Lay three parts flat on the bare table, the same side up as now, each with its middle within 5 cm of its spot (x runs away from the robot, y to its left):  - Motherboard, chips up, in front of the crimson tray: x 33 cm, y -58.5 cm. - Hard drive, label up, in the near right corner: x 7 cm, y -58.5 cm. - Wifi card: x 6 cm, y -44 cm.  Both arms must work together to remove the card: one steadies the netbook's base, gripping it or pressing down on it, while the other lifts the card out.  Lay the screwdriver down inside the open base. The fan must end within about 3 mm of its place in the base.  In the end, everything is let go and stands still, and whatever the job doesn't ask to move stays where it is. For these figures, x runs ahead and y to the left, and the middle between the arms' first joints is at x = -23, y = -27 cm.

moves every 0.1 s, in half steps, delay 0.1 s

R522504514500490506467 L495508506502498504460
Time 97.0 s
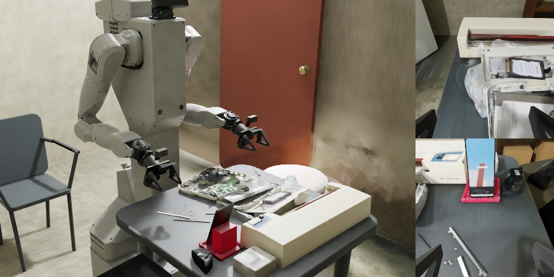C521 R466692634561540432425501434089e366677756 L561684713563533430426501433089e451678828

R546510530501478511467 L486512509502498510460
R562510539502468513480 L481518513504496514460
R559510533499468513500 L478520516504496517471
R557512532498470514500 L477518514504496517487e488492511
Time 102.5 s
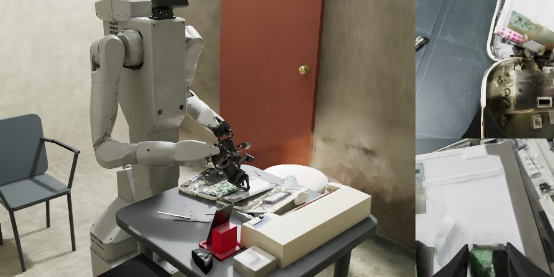C521 R541717680557579522543494410037e403681686 L538722730536579451445475420003e466669851

R500498500500500500464
R499484499
R496470496
R492460488
R493456481 Le522496511
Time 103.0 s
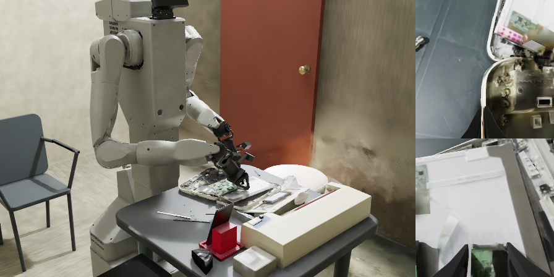C521 R541714682556579522543495410037e403681686 L538722730536579451445475420003e466669852

R493460472e497498492 Le525494514
R496472478e500500503
R498478487
R497484497
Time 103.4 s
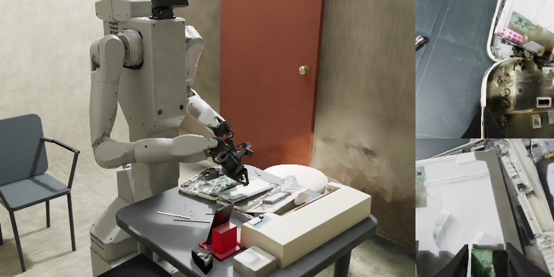C521 R539709675557580520542493410037e403680684 L538722730535579450446474420003e468669853

R496482499
R495482493 Le523496510
R495482493e499502507 Le525496511
R495482490e502504510
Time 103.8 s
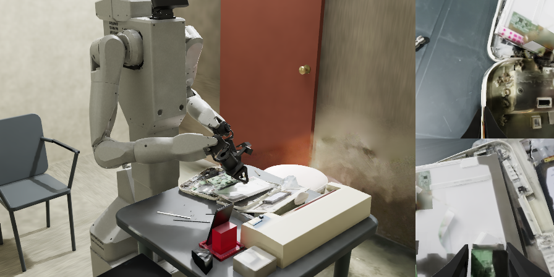C521 R539707677556580522543495410037e403680684 L538722730536579450446474420003e469669853

R498482487
R500488503
R501494508
R502496504
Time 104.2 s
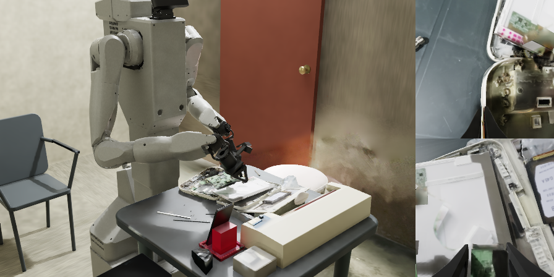C521 R538704673557580520542493410037e403680684 L538722730535579450445474420003e471668854

R502496504
R499496504
R499498504
hold
hold
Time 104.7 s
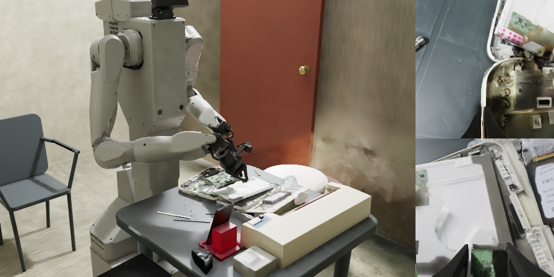C521 R538704674557580520542493410037e403680684 L538722730536579450446474420003e471668854

hold
R486500480501496501490
R472500459501490501490
R462502437499488501490
R458500415496490502490
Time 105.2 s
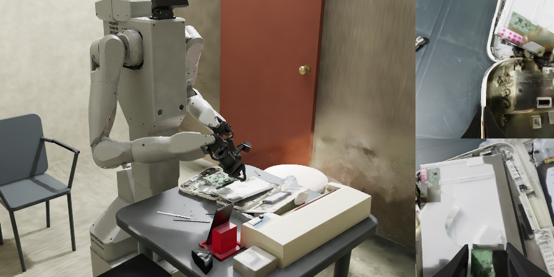C521 R535704674555579527548497412037e401679682 L538722730536579450446474420003e471668854

R459498413496490502490e476480458
R460498425499488501490e479482463
R462500429499490501490
R462500429499490501490
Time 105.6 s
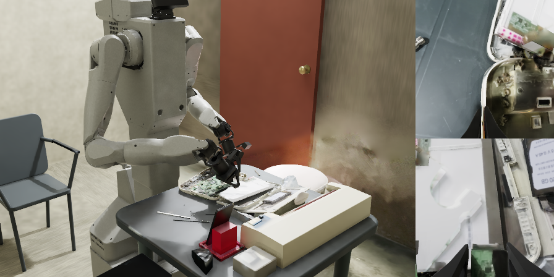C521 R528704660552580531555497416037e396676674 L538722730536579450446474420003e471668854

R460500425499490501490
R458500420499490501490
R458502423497488503490
R459502426497488503490
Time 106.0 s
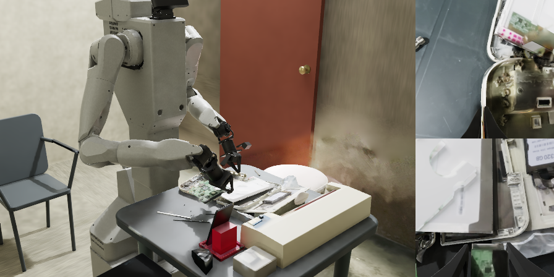C521 R520705649548580536562498422037e393672667 L538722730536579450446474420003e471668854

R461502426499488501490
R461502423499490501490
R461506423499490501490
R460508425499488501490
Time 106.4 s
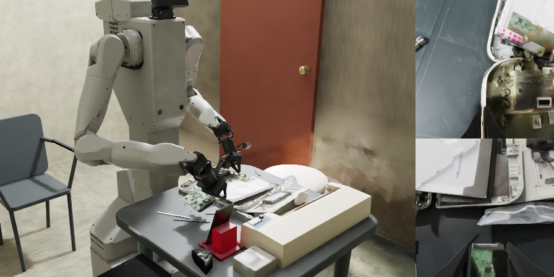C521 R513706638543580541569499428037e391668661 L538722730536579450446474420003e471668854

R461510426499488501490
R461510426499490501490
R462510429499490501490
R459512429499488501490
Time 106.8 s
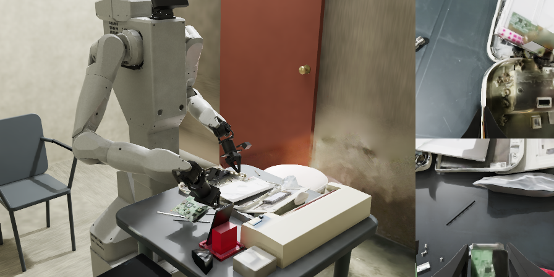C521 R505709627538581545576501435037e390664656 L538722730536579450446474420003e471668854

R460514430499490501490e498468463
R462516429499492501490e499466462
R463522433499492501490
R471526439497492500490
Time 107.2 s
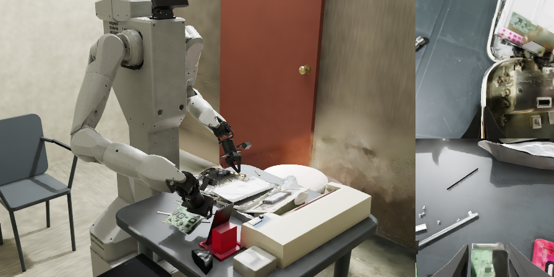C521 R498714616533581549581502442037e391659650 L538722730536579450446474420003e471668854

R480520459
R489522477
R493524486e505488488
R496524489e506488487
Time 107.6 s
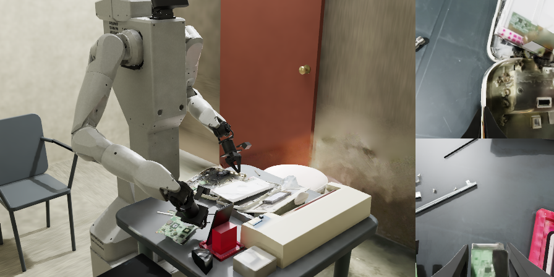C521 R494719609532581549583502444037e392658649 L538722730536579450446474420003e471668854

R496516486
R496508480
R499508483
R501508487
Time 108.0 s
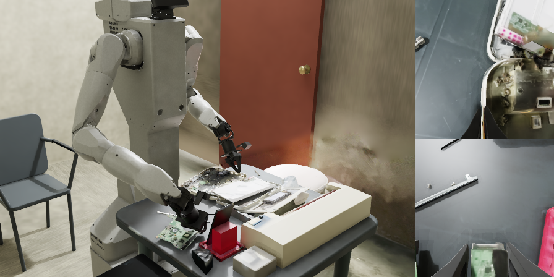C521 R493723609531581550583502444037e393657648 L538722730536579450446474420003e471668854

R502510491
R504510496e506492490
R504504496e504490490
R501498490
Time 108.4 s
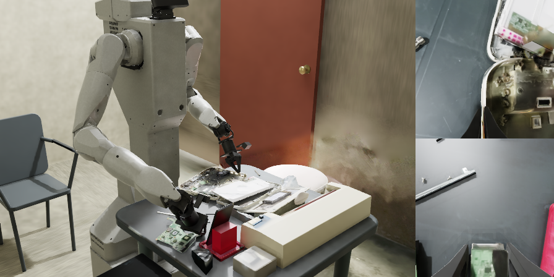C521 R494726609531581549583502444037e394657648 L538722730536579450446474420003e471668854

R496498489
R498498490
R498500490
R498498490
R498498493
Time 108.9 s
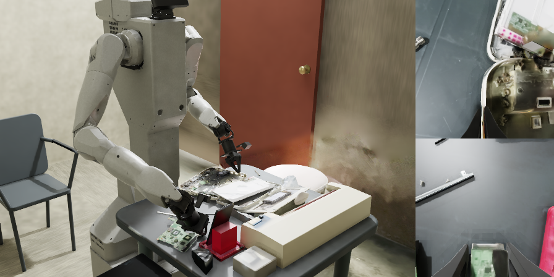C521 R494726609532581550583502444037e394656647 L538722730536579450446474420003e471668854

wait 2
R500498497500500500516
R500498497500500500516
R500500500500500500515
hold
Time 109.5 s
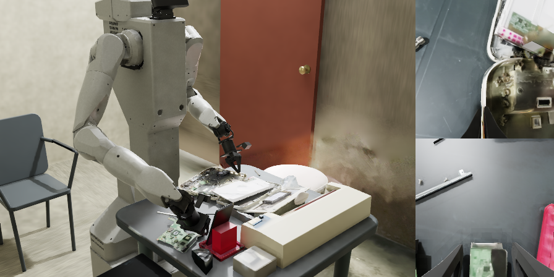C521 R494725608532581549583501444049e394656647 L538722730536579450446474420003e471668854

hold
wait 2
R500474506499496501500
R501448508497492500500
R503432518492486501500
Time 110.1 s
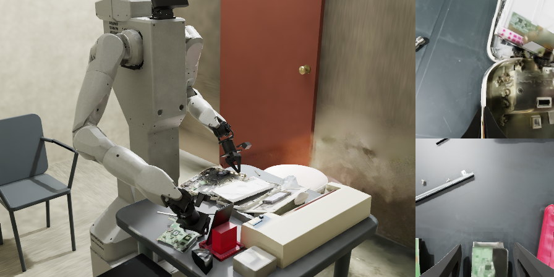C521 R494722609530582550584501446051e393655646 L538722730536579450446474420003e471668854

R507428525487480499500
R507440543486476498492
R504456556486476498492e468476482
R499476571489478501495e465480488
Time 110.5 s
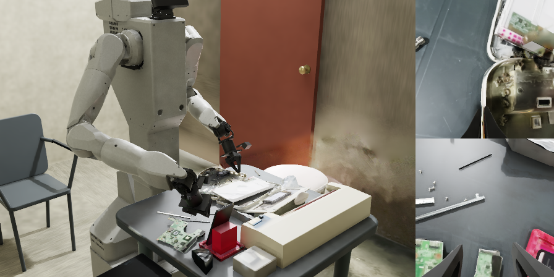C521 R495710615525585546591496458046e388652644 L538722730536579450446474420003e471668854

R492488570489480504500
R496490568489482501500
R495498575490482499500
R491508583490480499500
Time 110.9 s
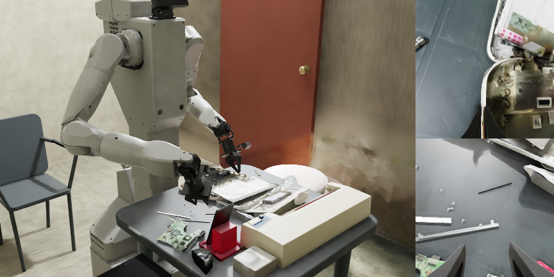C521 R495707628519589542596493471043e383650643 L538722730536579450446474420003e471668854

R491510583489480501500
R494504580489480501500e486494498
R495500578490480499500e491494495
R495498573489480501500
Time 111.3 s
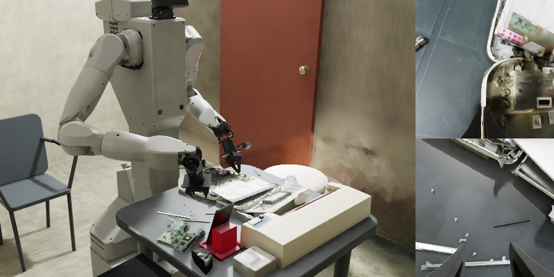C521 R493709645512592538599493486043e380651644 L538722730536579450446474420003e471668854

R500492567489482498500
R499496574490480499500
R497502582490478499500
R499500579490480499500
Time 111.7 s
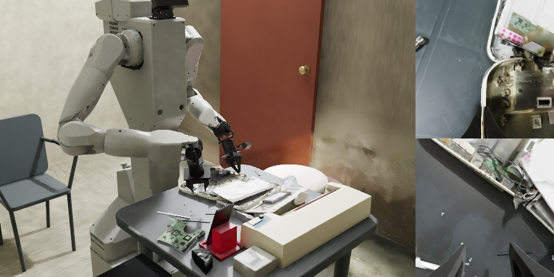C521 R491709658508595531600491500043e379651644 L538722730536579450446474420003e471668854

R501498581490480499500e514504499
R501498584490480499500e518502497
R501496581490480499500
R510490573490480496500
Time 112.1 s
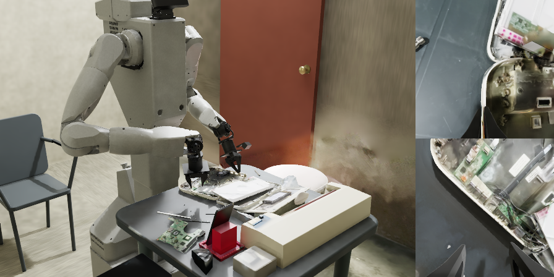C521 R489711674503597525599493515043e381652645 L538722730536579450446474420003e471668854

R510494576490478496500
R509502583490478499500
R511502584490480499500e547510501
R519502581491480498500e555506498
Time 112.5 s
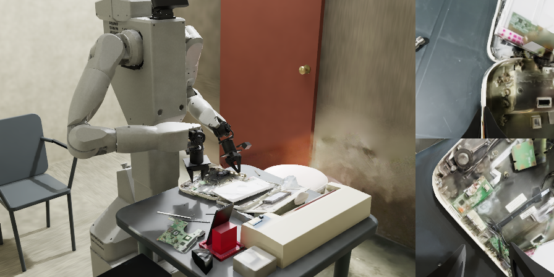C521 R489711687500599517595495530043e386655647 L538722730536579450446474420003e471668854

R524498572490478496500
R522494541493488496500
R520498544494490498500
R514504544493488499500e545498497
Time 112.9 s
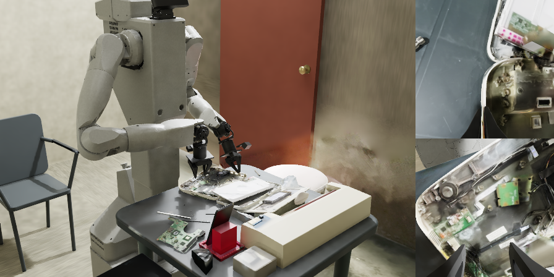C521 R492712699500599511591496541043e395657647 L538722730536579450446474420003e471668854

R513506546493488499500e549492493
R520496531497492497500
R524494518497494497500
R515502519497494497500
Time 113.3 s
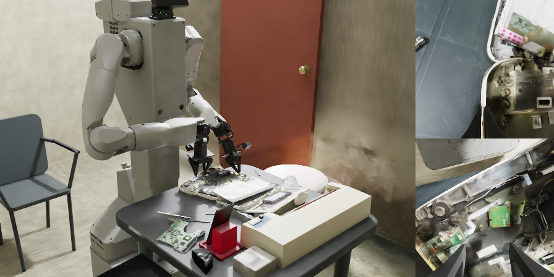C521 R493713706498600507588498547043e401656647 L538722730536579450446474420003e471668854

R511504523497494497500e532488491
R509502524e535484488
R513496512496496499500
R520494507
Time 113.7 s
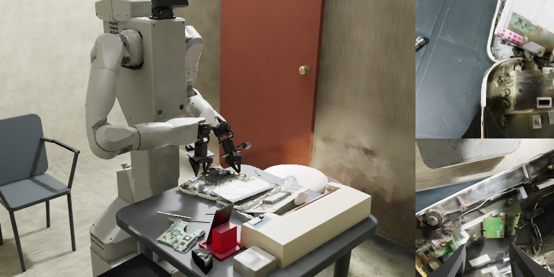C521 R494715710499600505586499551043e406655646 L538722730536579450446474420003e471668854

R512500516499496499500
R505504518
R504502511e518494497
R503500505e514494496
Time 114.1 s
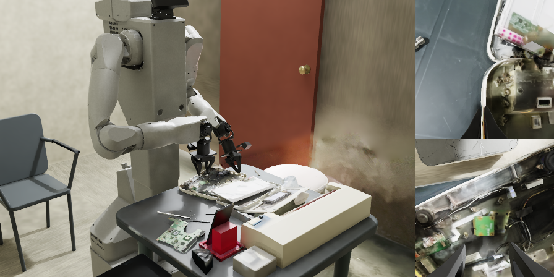C521 R495715712499600505585499553043e408655646 L538722730536579450446474420003e471668854

R506498500
R507498501
R506498502
R506498502
R503498503
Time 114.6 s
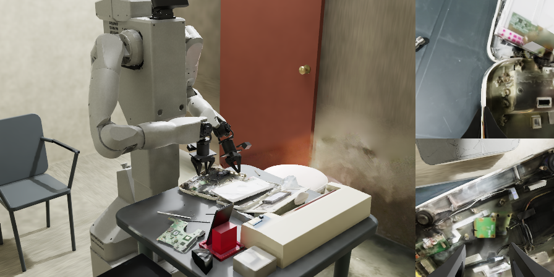C521 R495715712499600504585499553043e409654646 L538722730536579450446474420003e471668854

hold
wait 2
R499518499499498499500
R494534498500498497500
R491536498
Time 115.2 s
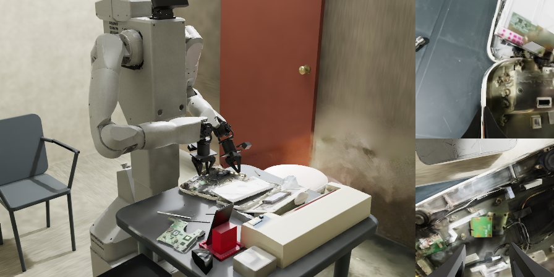C521 R497717712501600504585497553043e409655646 L538722730536579450446474420003e471668854

R486536501
R489532504
R490528502
R492524501500498500500e483518517
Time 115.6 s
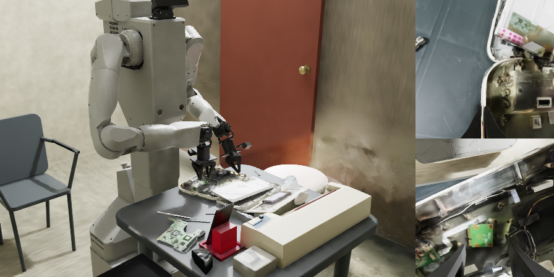C521 R496721712501600504585497553043e408656647 L538722730536579450446474420003e471668854

R492518501e483518517
R486520507
R489518504
R493518499
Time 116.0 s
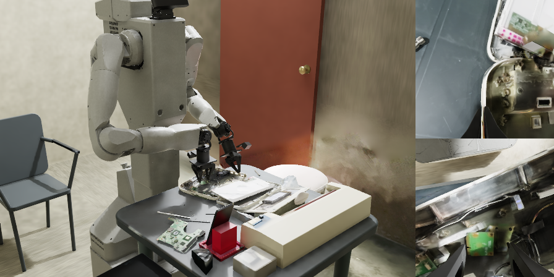C521 R496724712502600504585496553043e406658649 L538722730536579450446474420003e471668854

R493518502
R492514503
R490510505
R490510502
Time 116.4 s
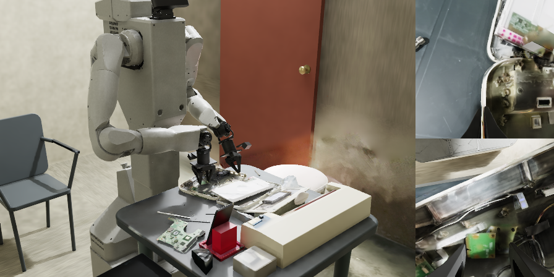C521 R497725711502600504585496553043e406658649 L538722730536579450446474420003e471668854

R490510502
R492508503
R490508505e492508509
R492508503e492508509
R490508505
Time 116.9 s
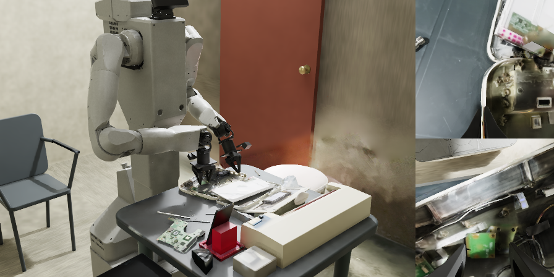C521 R497725711502600504585496553043e406659650 L538722730536579450446474420003e471668854

R493508505
R493508505
R493508505
R493508505
R493508505
R492508503
R492504503
R493502505
R493502505501498501480
R493502505501498501480
